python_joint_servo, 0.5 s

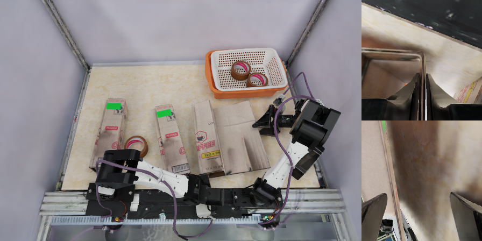R joints -32 122 77 -69 -58 -40, 305 -337 48, 26 84 -48, 6 -50 -86, 86. L joints -95 111 69 -33 -27 77, 74 -88 41, 42 -28 -86, -13 92 -36, 7. Camera -176 -26 961, 49 5 -87, 5 -100 -3
right.servo_j([-0.550, 2.125, 1.337, -1.198, -1.020, -0.705])
right.gripper.move(0.086)
left.servo_j([-1.660, 1.935, 1.204, -0.575, -0.467, 1.336])
left.gripper.move(0.007)

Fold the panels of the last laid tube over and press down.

right.servo_j([-0.424, 2.070, 1.155, -1.004, -1.144, -0.538])
right.gripper.move(0.033)
left.servo_j([-1.657, 1.988, 1.360, -0.748, -0.430, 1.315])
left.gripper.move(0.000)
